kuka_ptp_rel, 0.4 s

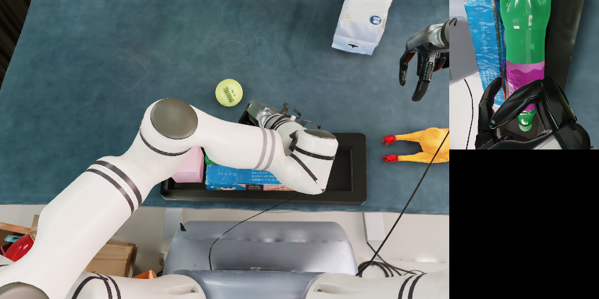R joints 43 -68 64 -76 77 60 -154, 424 -309 175, -47 43 -77, 84 -3 -54, 70, tips -20 82 131, -31 140 143, -31 76 88, -43 83 71, -60 84 59. L joints -107 -121 -43 -55 -42 86 103, 355 -6 59, -34 1 -94, 94 -3 -34, 70, tips 29 81 129, 47 141 142, 41 79 87, 54 83 72, 65 80 56. Camera -18 -7 835, 43 9 -90, 2 -100 -9

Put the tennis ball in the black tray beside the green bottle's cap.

R: GRIP(76.0)
L: PTP_REL {A1 7.89, A2 10.73, A3 5.47, A4 -14.65, A5 6.48, A6 -3.62, A7 1.57}
L: GRIP(83.5)
L: SET_thumb({thumb_x 0.6, thumb_y -2.4, thumb_z 1.6})
L: SET_index({index_x -0.2, index_y 3.1, index_z 0.0})
